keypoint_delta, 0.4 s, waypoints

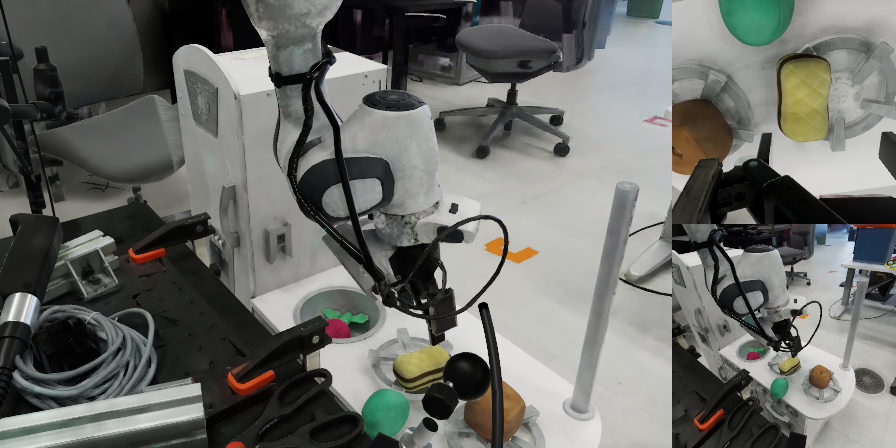R 122 543 686, 17 98 9, -42 -1 91, 78. Camera 663, 0 49 87, 100 0 0

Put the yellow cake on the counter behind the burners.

R497496493493502488490504497
